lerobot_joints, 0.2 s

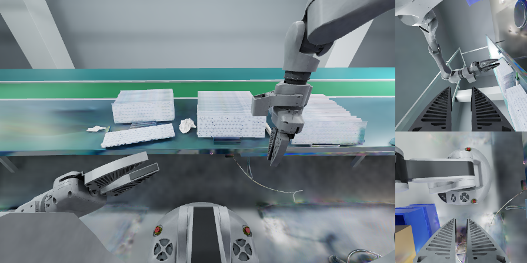R joints 56 -42 -143 -117 63 -50 56, 127 -215 196, -17 2 -98, 98 -12 -17, 24. L joints 139 39 -36 -124 81 -59 58, -10 131 320, 34 -89 30, 33 -18 -93, 45. Base. Camera -235 26 569, 81 0 -59, 0 -100 0
{"right_j1.pos": 55.6, "right_j2.pos": -42.4, "right_j3.pos": -143.5, "right_j4.pos": -117.3, "right_j5.pos": 62.7, "right_j6.pos": -49.7, "right_j7.pos": 56.4, "right_grip.pos": 20, "left_j1.pos": 138.9, "left_j2.pos": 38.6, "left_j3.pos": -36.0, "left_j4.pos": -123.7, "left_j5.pos": 81.2, "left_j6.pos": -59.2, "left_j7.pos": 58.5, "left_grip.pos": 38, "forward.pos": 0.0, "left.pos": 0.0, "turn_left.pos": 0.0}

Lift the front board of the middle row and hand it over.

{"right_j1.pos": 55.6, "right_j2.pos": -42.4, "right_j3.pos": -143.5, "right_j4.pos": -117.3, "right_j5.pos": 62.7, "right_j6.pos": -49.7, "right_j7.pos": 56.4, "right_grip.pos": 20, "left_j1.pos": 138.9, "left_j2.pos": 38.6, "left_j3.pos": -36.0, "left_j4.pos": -123.7, "left_j5.pos": 81.2, "left_j6.pos": -59.2, "left_j7.pos": 58.5, "left_grip.pos": 37, "forward.pos": 9.8, "left.pos": 0.4, "turn_left.pos": 0.2}
